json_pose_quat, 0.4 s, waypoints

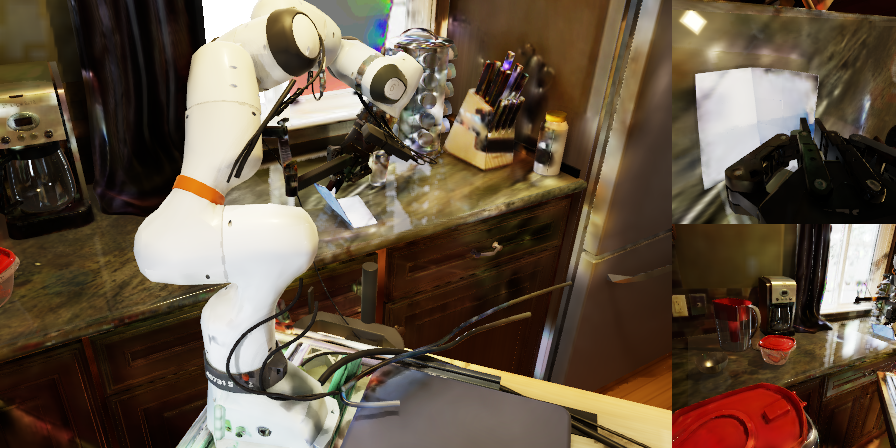R 577 53 93, -39 42 -82, -55 61 57, 9. Camera -615 -390 708, 82 30 -49, 34 -94 0
{"arm": {"position": [0.577, 0.053, 0.093], "rotation": [0.112, 0.344, -0.891, -0.277], "gripper": 0.009}}

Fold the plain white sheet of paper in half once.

{"arm": {"position": [0.602, 0.030, 0.093], "rotation": [0.119, 0.347, -0.888, -0.276], "gripper": 0.000}}
